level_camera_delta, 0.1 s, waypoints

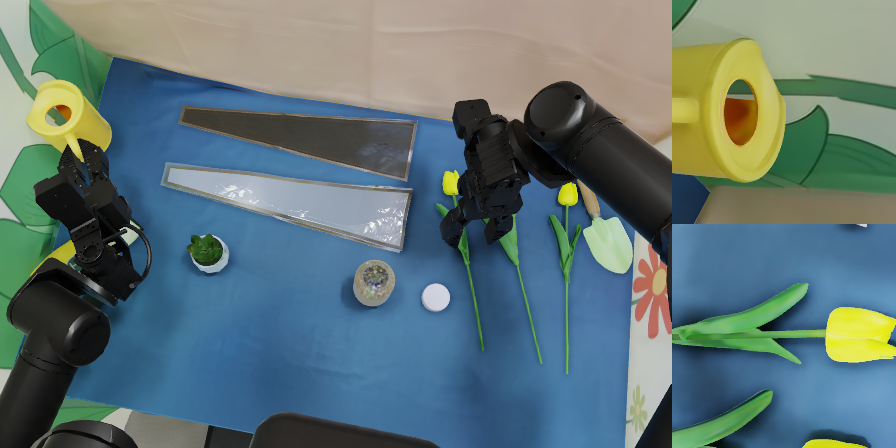R 223 939 244, 3 98 -20, 99 0 13, 51. L -413 881 371, -44 39 81, 88 -2 48, 13. Camera 1011, 0 96 27, 100 0 0

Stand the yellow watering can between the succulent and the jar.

R500499500500500500499 L498496501500499501487
